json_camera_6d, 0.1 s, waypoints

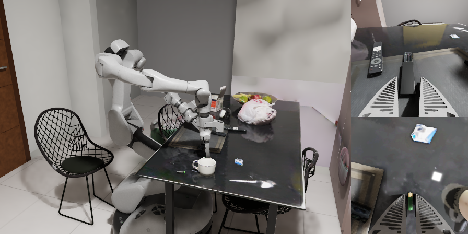R 179 217 1730, 10 94 34, -4 34 -94, 22. L 205 87 2078, 70 68 -19, -50 29 -81, 55. Camera 813, 0 -94 -34
{"right": {"position": [0.179, 0.217, 1.730], "rotation": [0.994, -0.080, -0.068, -0.037, 0.341, -0.939], "gripper": 0.022}, "left": {"position": [0.205, 0.087, 2.078], "rotation": [0.499, -0.668, -0.552, -0.505, 0.293, -0.812], "gripper": 0.055}}

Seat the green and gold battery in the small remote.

{"right": {"position": [0.181, 0.217, 1.730], "rotation": [0.994, -0.091, -0.067, -0.032, 0.340, -0.940], "gripper": 0.022}, "left": {"position": [0.205, 0.086, 2.078], "rotation": [0.492, -0.670, -0.556, -0.508, 0.299, -0.808], "gripper": 0.054}}
